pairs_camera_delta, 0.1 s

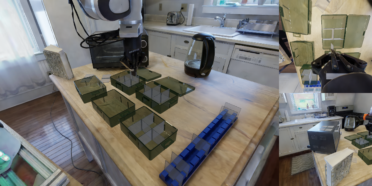R -25 -92 658, 4 84 55, 74 -39 55, 2. Camera 384, -4 -84 -54

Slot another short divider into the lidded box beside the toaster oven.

position x=+3 y=-8 z=+14 rotation rx=+0.2 ry=+0.1 rz=-1.0 grip=-2
